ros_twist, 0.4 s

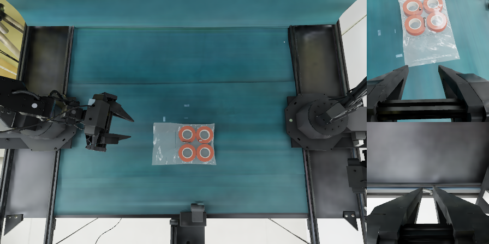R -181 -575 49, 0 -9 -100, 100 1 0, 13. L -47 150 159, -11 -74 -67, -99 15 0, 41. Camera -155 -6 781, 20 0 -98, 0 -100 0

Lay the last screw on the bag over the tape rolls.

right_twist: {linear: {x: -0.048, y: 0.109, z: 0.048}, angular: {x: 0.03, y: 0.00, z: 0.03}}
right_gripper: {position: 0.000}
left_twist: {linear: {x: 0.001, y: -0.001, z: 0.001}, angular: {x: 0.00, y: 0.00, z: 0.00}}
left_gripper: {position: 0.041}
